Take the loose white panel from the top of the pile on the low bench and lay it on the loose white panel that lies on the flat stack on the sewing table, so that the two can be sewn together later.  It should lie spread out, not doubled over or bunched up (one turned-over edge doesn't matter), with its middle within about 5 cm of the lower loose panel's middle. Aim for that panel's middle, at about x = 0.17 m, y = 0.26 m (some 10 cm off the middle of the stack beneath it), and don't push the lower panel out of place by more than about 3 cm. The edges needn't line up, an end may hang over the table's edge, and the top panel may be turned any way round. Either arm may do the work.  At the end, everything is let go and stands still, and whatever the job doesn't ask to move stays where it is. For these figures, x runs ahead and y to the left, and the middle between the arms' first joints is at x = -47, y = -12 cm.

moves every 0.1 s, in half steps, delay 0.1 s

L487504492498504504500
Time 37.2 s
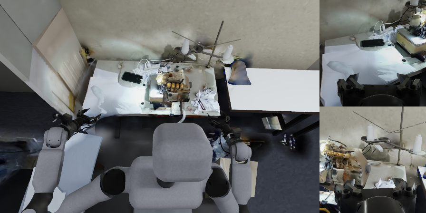C562 R585754378473529592596500528088e598763224 L399753378535555575591500458089e378712230

L476508483495506507500
L445512469490510515495
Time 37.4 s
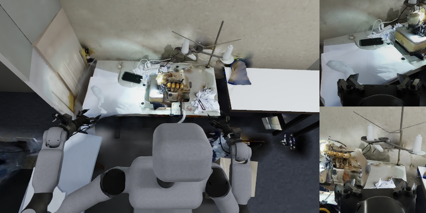C562 R585754378473529592596500528088e598763224 L397754376536558573590501456089e378712230

L429516455485516520495e496452500
L404520446483518526493e493444505
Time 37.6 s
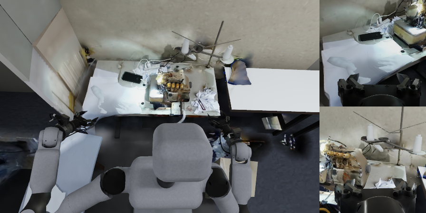C562 R585754378473529592596500528088e598763224 L393755372536562569587504451087e377709230

L395528437478522530495
L389530436478522532493
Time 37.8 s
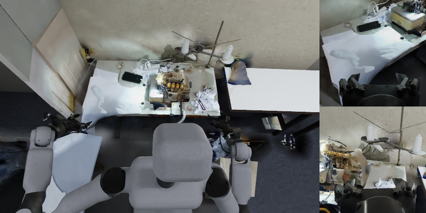C562 R585754378473529592596500528088e598763224 L384758366535570562582509443083e377704230

L388528440480522530495
L393532439480524530492
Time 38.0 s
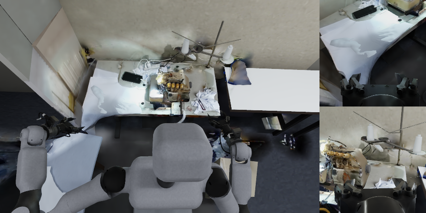C562 R585754378473529592596500528088e598763224 L370762357531581551573515433078e376701232

L391536438478522530494
L393540439478522530492
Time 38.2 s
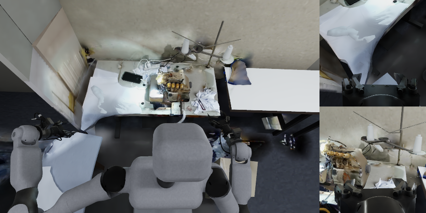C562 R585754378473529592596500528088e598763224 L359766350525587541565517425074e375699235

L393542439480522530495
L395548439480522528492e491504521
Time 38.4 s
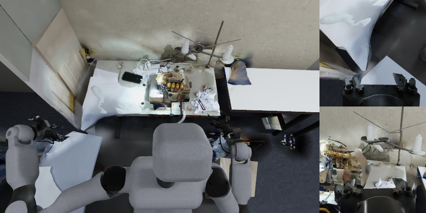C562 R585754378473529592596500528088e598763224 L350769345520591535558518420071e374698236

L396554441479522528494e491510523
L400560446481520526492
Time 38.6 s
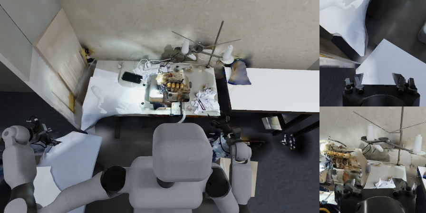C562 R585754378473529592596500528088e598763224 L336776337510596524546517413065e373698239

L402564446483520524494
L400572442481518524492
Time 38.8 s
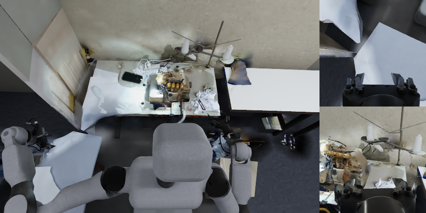C562 R585754378473529592596500528088e598763224 L326782332503598519537516409061e372698241

L402574444481516522494
L406578446481518522492e491514527
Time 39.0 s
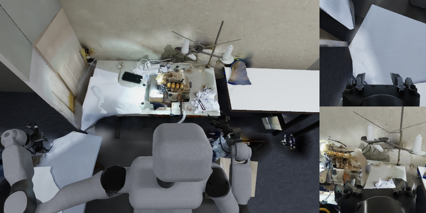C562 R585754378473529592596500528088e598763224 L318787328497599514531514406058e372698243

L406580444481518522494e491518527
L411580451483516520492
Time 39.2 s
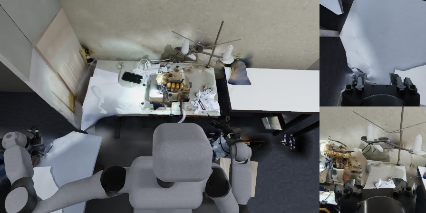C562 R585754378473529592596500528088e598763224 L305797322487599507522509403052e371699247

L410580449483516522494
L417574450483516520493
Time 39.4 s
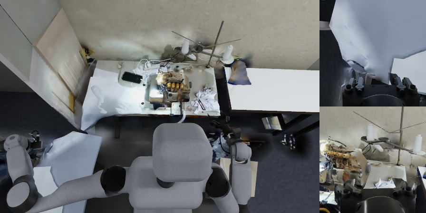C562 R585754378473529592596500528088e598763224 L298803319481598504516507402049e370699250

L429566451484514516500
L450546464488508513500e494512532
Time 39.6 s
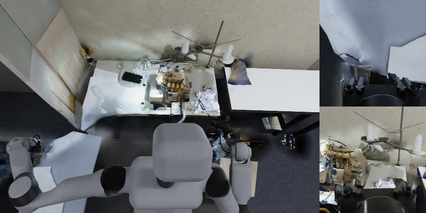C562 R585754378473529592596500528088e598763224 L288811314473596500509502400045e369699255

L465532472491504509500e498512520
L485514492
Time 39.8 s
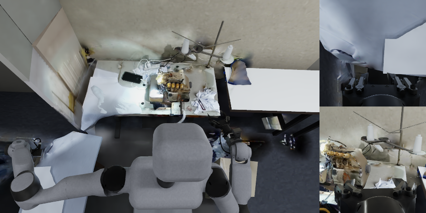C562 R585754378473529592596500528088e598763224 L285814311471596497507500400044e368700257

L496504500
hold
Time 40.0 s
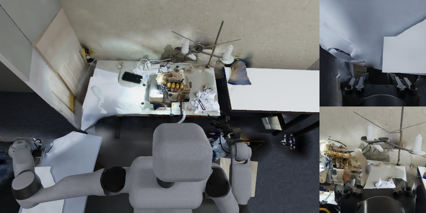C562 R585754378473529592596500528088e598763224 L284815311470595497507499400044e368701258

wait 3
L497516492500502496500
L496534483501502490500
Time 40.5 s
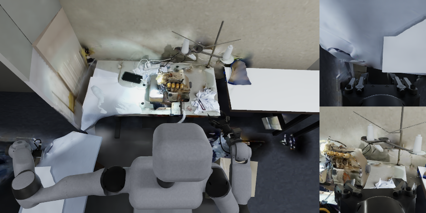C562 R585754378473529592596500528088e598763224 L284816311471596498506500400044e368701259

L492554465497500488500
L489566458498500486500
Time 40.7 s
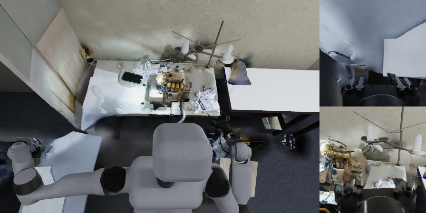C562 R585754378473529592596500528088e598763224 L284820310475597499506501400044e368701263

L488562462495500491500
L483552462492500501500
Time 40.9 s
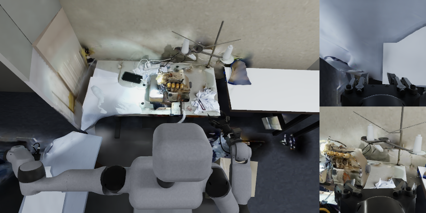C562 R585754378473529592596500528088e598763224 L285827309481598501506502400044e367702271

L493540477494500501460
L498530482496500502460e506510549
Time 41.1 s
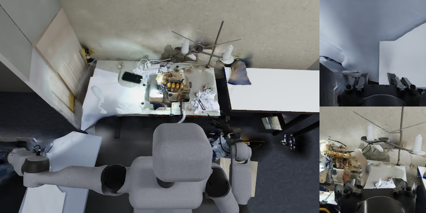C562 R585754378473529592596500528088e598763224 L283832306480598499506500400038e368703278

L497514490498500502469e504502533
L495502487496502502488
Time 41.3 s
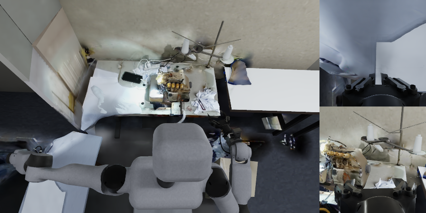C562 R585754378473529592596500528088e598763224 L283835305480598498506499400009e368704282

L498500496500500500492
L500500498500500500492
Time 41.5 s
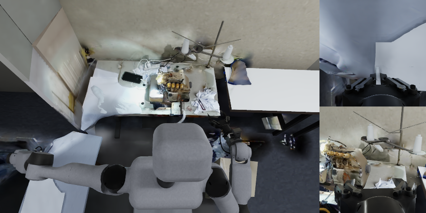C562 R585754378473529592596500528088e598763224 L283835305480598498506499400009e368704283

L500500498500500500492
L502484500
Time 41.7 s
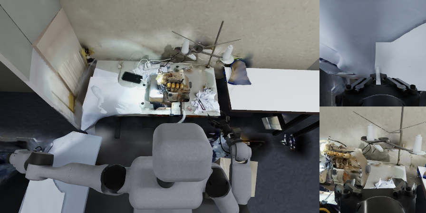C562 R585754378473529592596500528088e598763224 L283835305480598498506499400009e368704282

L504466500502500500492
L512434516510500503492
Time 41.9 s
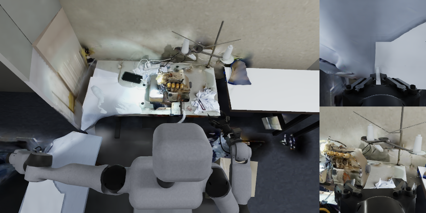C562 R585754378473529592596500528088e598763224 L282831303479598496505497400009e368702275

L525410529516500504492
L543406562530498502492e526552318
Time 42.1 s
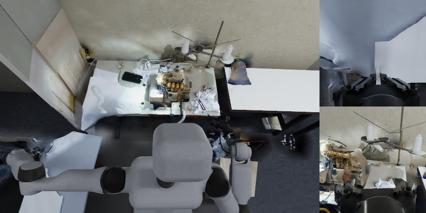C562 R585754378473529592596500528088e598763224 L283825300477597495505496400009e368702264

L547400580536502504492
L538422555524504505492
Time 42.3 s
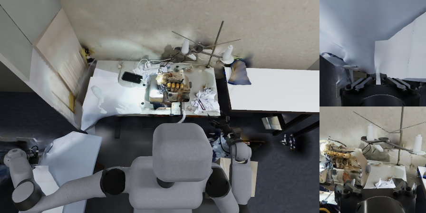C562 R585754378473529592596500528088e598763224 L287816305476597504506505400009e371707247

L526448533514502502492
L512476518506502501492
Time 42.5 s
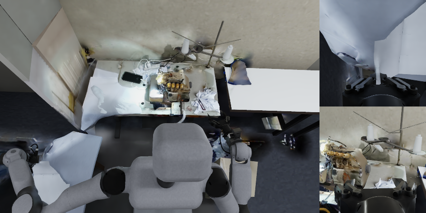C562 R585754378473529592596500528088e598763224 L290809309474596511505512401009e373709239

L503490506
hold
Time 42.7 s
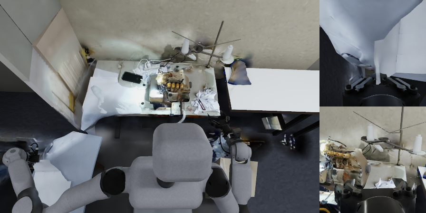C562 R585754378473529592596500528088e598763224 L291807311474596512504514401009e374710238

hold
hold
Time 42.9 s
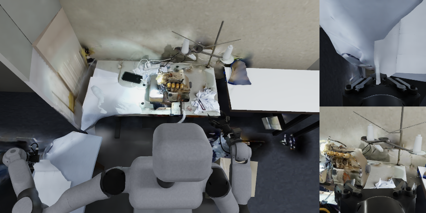C562 R585754378473529592596500528088e598763224 L291807311474596513504514401009e374710237

L509482505506500503492
L523464513509502505492
L545430526519504508492
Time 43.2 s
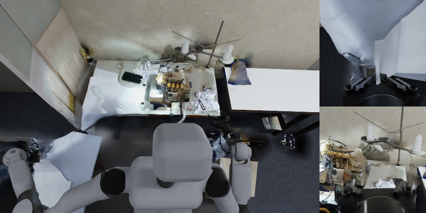C562 R585754378473529592596500528088e598763224 L293804311473595515504517402009e376711233

L564404538525506511492
L575388543529506512492e550506417
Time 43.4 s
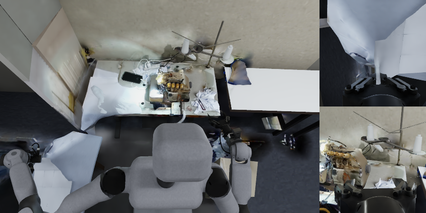C562 R585754378473529592596500528088e598763224 L297798313470593521502523403009e379712228

L581384550531508512492e551502426
L583386546531510514492
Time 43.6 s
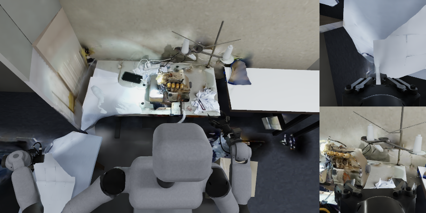C562 R585754378473529592596500528088e598763224 L306783319466588534499535406009e386713218

L587386545531508514492
L589388547531508514492
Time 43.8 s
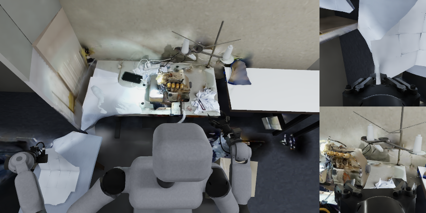C562 R585754378473529592596500528088e598763224 L314772323463582543495545411009e391715211

L593390550531510514492
L595394550529510512492
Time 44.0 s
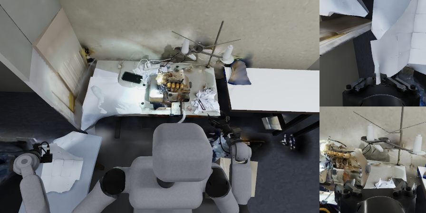C562 R585754378473529592596500528088e598763224 L321764326461577550491551415009e395717208

L597396550529510512492
L598400552529510512492
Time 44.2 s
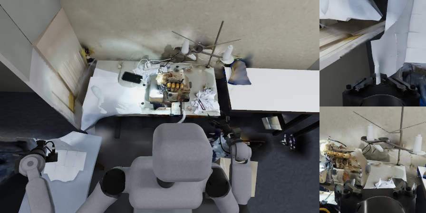C562 R585754378473529592596500528088e598763224 L330754331460570559487559421009e399720205

L602404555527510511492e524518485
L601410561525512509492e508512497
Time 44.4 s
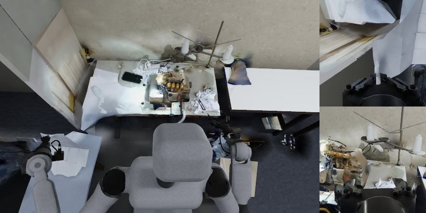C562 R585754378473529592596500528088e598763224 L340744336459562567482566427009e402722203

L603414565523512509492
L598418572521512509492
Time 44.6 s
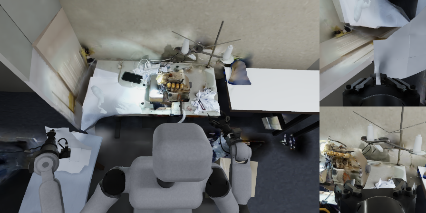C562 R585754378473529592596500528088e598763224 L350735342459555573478572434009e403723203

L601422581519514508492
L596432586518514504492
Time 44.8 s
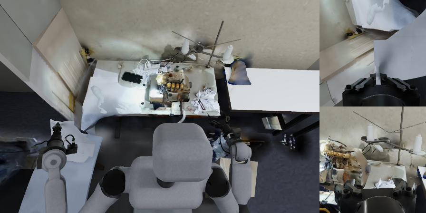C562 R585754378473529592596500528088e598763224 L361725352461547579473576442009e398724207

L595438594516514502492
L588448603514512502492
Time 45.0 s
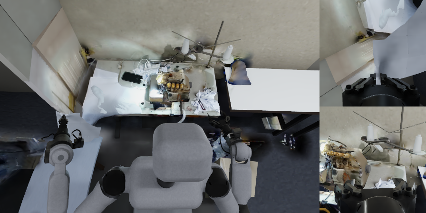C562 R585754378473529592596500528088e598763224 L370718361464542584470580448009e391723214

L583458611512512499492
L572472618509514495492
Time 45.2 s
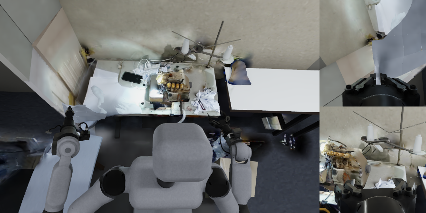C562 R585754378473529592596500528088e598763224 L379713372467538587468582453009e382719225

L560480620509512493492
L542496620505508491492
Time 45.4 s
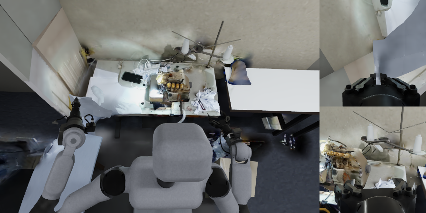C562 R585754378473529592596500528088e598763224 L384711382471536589468584456009e377715234

L536512619501506488492
L522530616500502486492
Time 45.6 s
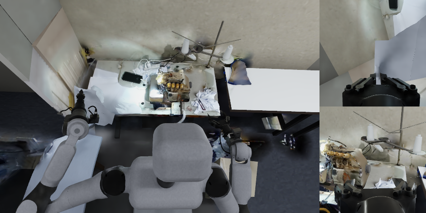C562 R585754378473529592596500528088e598763224 L388711394475535590470586459009e371710246

L515544613497500488492
L501560605494496487492
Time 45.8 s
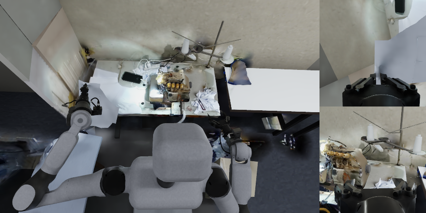C562 R585754378473529592596500528088e598763224 L391715409478536591475588459009e368704260

L496568598492494487492
L489576591492492487492
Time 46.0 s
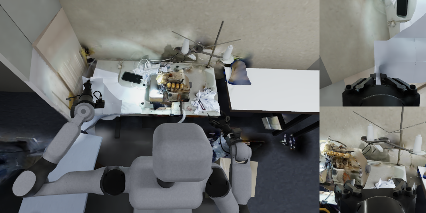C562 R585754378473529592596500528088e598763224 L392721419478539589481588457009e368700270

L485582587491492489492
L484586583491490491492
